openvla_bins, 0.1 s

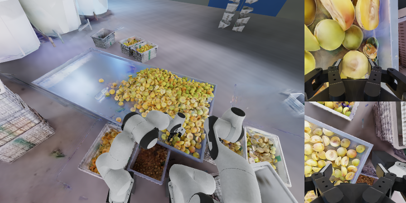R 437 263 874, -3 64 76, -5 76 -64, 85. L 176 353 1165, -17 75 64, -57 45 -69, 49. Camera 1545, 2 -64 -76

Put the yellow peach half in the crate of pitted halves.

128 128 128 128 128 128 255 129 122 121 128 128 128 147
